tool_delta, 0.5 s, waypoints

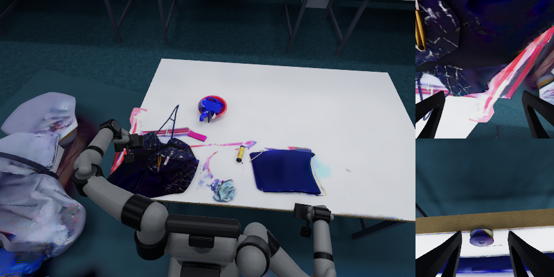R 475 1188 351, 3 93 36, -99 -2 16, 52. L -371 1044 624, -4 98 19, -98 0 -21, 89. Camera 1204, 1 84 55, 100 -1 0

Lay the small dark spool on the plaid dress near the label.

R501499504500500500499 L500500500500500500501
